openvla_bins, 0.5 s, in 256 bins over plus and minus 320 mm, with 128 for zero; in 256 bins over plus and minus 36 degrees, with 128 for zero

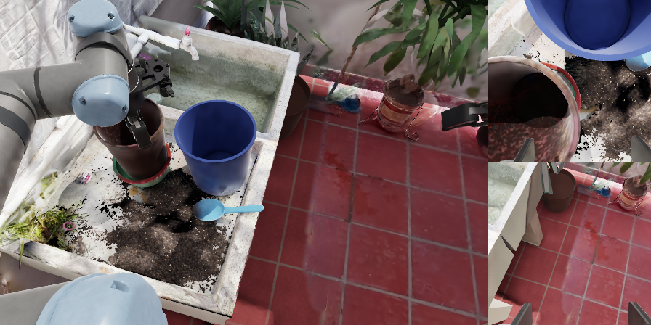R 391 -68 612, 0 11 99, 100 -6 1, 87. L -242 -67 806, -4 50 86, 48 77 -43, 88. Camera 884, 0 -57 -82

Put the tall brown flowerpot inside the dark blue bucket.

128 128 128 128 128 128 255 129 128 128 128 128 128 254
